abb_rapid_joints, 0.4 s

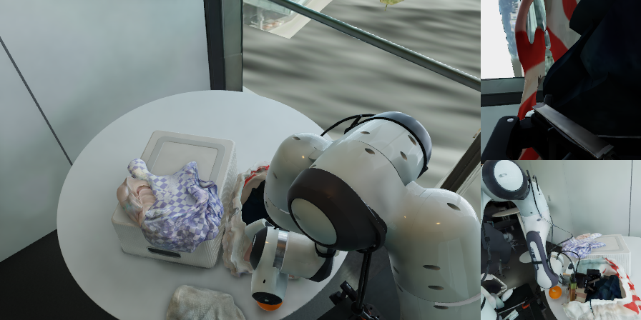R joints 14 30 -1 -145 -125 104 87, 523 -83 90, 73 -66 -19, -13 14 -98, 88. Camera 60 336 969, 56 -33 -76, -51 -86 0
MoveAbsJ [13.9,29.8,-1.2,-145.2,-124.7,104.2,86.8], vmax, fine, tool0;
g_MoveTo 87.8;

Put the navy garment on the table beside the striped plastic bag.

MoveAbsJ [13.9,29.6,-1.2,-145.2,-124.7,104.3,86.7], vmax, fine, tool0;
g_MoveTo 88.0;
